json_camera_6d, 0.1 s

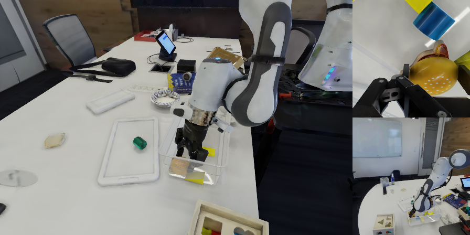R 28 153 604, -23 88 43, 48 48 -73, 68. Camera 510, 0 -80 -60
{"arm": {"position": [0.028, 0.153, 0.604], "rotation": [0.846, -0.041, 0.532, 0.483, 0.481, -0.731], "gripper": 0.068}}

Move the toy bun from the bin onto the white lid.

{"arm": {"position": [0.040, 0.108, 0.583], "rotation": [0.846, -0.045, 0.531, 0.485, 0.479, -0.732], "gripper": 0.028}}
